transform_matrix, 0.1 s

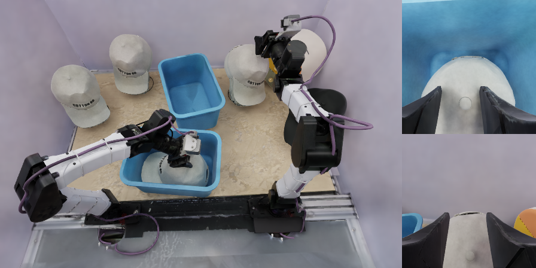R 537 -275 357, 97 21 15, 23 -97 -13, 46. L 151 3 157, -11 -78 -62, -98 17 -4, 46. Camera -171 -28 893, 50 -1 -87, -4 -100 -1
right matrix: -0.113 0.225 0.968 0.537 -0.158 -0.966 0.206 -0.275 0.981 -0.130 0.145 0.357; gripper: 0.046
left matrix: -0.135 -0.984 -0.113 0.151 -0.601 0.172 -0.780 0.003 0.788 -0.037 -0.615 0.157; gripper: 0.046

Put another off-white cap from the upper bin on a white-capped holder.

right matrix: -0.114 0.224 0.968 0.537 -0.158 -0.966 0.205 -0.275 0.981 -0.129 0.145 0.357
left matrix: -0.114 -0.983 -0.142 0.144 -0.613 0.182 -0.769 0.005 0.782 -0.001 -0.623 0.154
